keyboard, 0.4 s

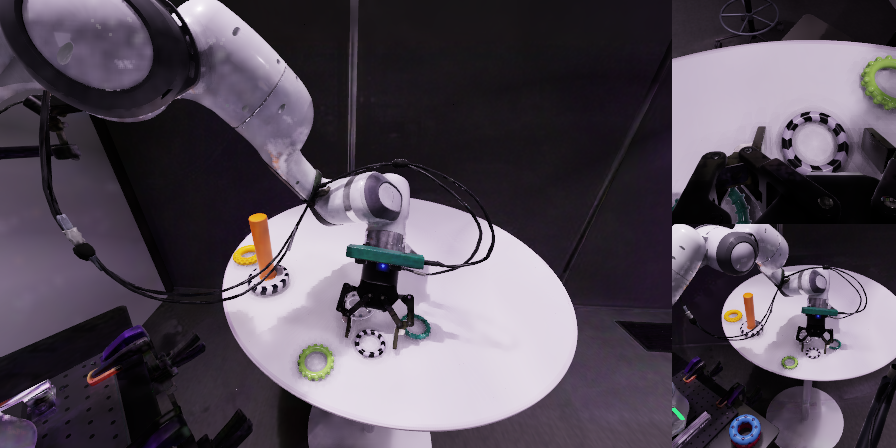R 62 444 325, -19 71 -68, -96 1 27, 84. Camera 454, -1 48 88, 100 1 0

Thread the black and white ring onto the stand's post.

-
